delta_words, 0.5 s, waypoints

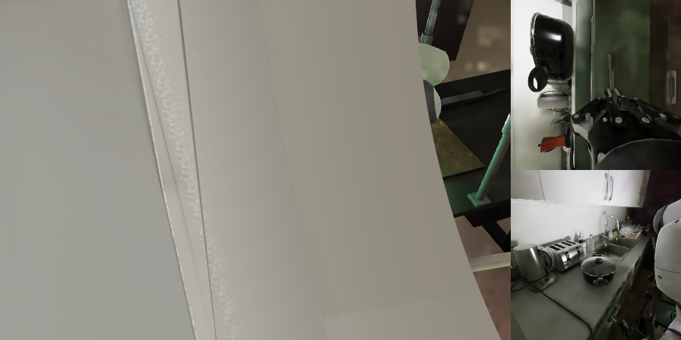R 183 1238 798, -94 32 8, 33 94 10, 11. Camera 1162, 0 70 71, 100 0 0

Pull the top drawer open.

R right 73 down 1 away 21 tipaway 0 close 11
